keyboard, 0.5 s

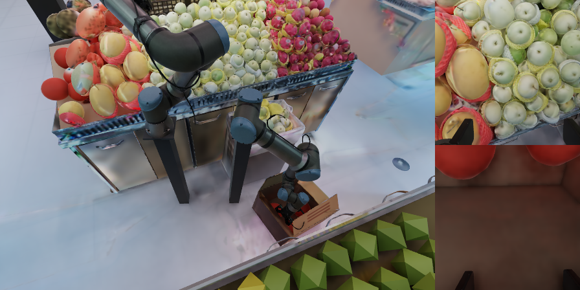R 469 1577 460, -33 92 -20, 53 1 -85, 87. L -381 422 1107, -1 88 47, 100 0 3, 88. Camera 1891, 0 80 59, 100 0 0

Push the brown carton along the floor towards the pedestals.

R> a13 r3 s7 e1
